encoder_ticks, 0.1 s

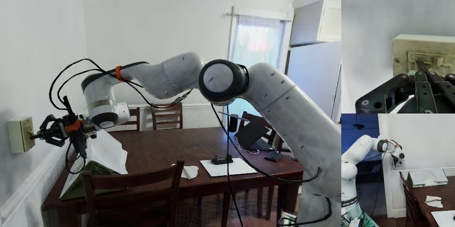R joints 2 46 21 -72 96 155 -29, 866 299 352, 66 70 -26, 18 19 97, 0. Camera 90 568 598, 55 -81 -22, -82 -57 2
2067,2566,2284,1229,3138,3817,1715,0

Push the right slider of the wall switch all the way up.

2065,2536,2286,1210,3127,3818,1736,0
